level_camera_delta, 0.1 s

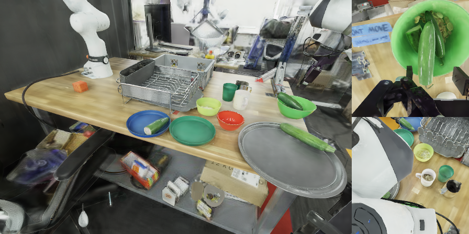R 569 286 709, -17 98 11, -56 0 -83, 59. Camera 436, 1 55 83, 100 -2 0

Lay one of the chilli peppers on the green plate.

R498513501500499500499
